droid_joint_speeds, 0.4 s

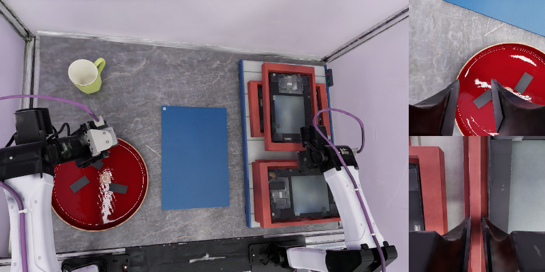R joints 1 104 86 -76 38 91, 323 -372 121, -3 -61 -79, -100 -2 5, 13. L joints 12 103 92 -69 48 77, 376 276 175, 26 -71 -65, -94 -35 1, 40. Camera 307 171 900, 13 -23 -96, -1 -97 23

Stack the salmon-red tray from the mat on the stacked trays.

[0.02, -0.07, 0.04, -0.03, -0.02, 0.00, 0.70, 0.00, 0.00, 0.00, 0.00, 0.00, 0.00, 0.52]
